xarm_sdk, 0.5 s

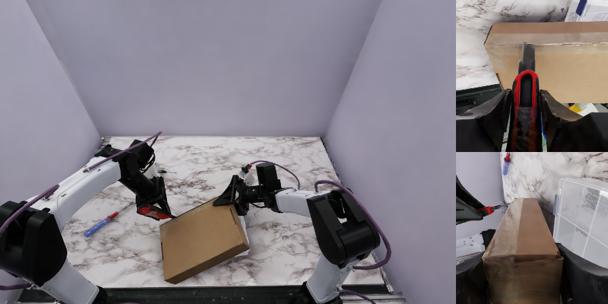R 298 -46 116, 19 89 -41, 6 -43 -90, 59. L 254 146 153, 2 -39 -92, 24 -89 38, 32. Camera -126 -44 816, 70 -3 -71, -2 -100 2
right.set_servo_cartesian([298.1, -46.1, 116.3, -114.3, -7.7, -8.6])
right.set_gripper_position(625)
left.set_servo_cartesian([253.9, 146.2, 153.2, 157.7, 4.4, 13.2])
left.set_gripper_position(341)

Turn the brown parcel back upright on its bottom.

right.set_gripper_position(207)
left.set_servo_cartesian([259.9, 149.3, 160.8, 157.4, 5.1, 12.7])
left.set_gripper_position(0)
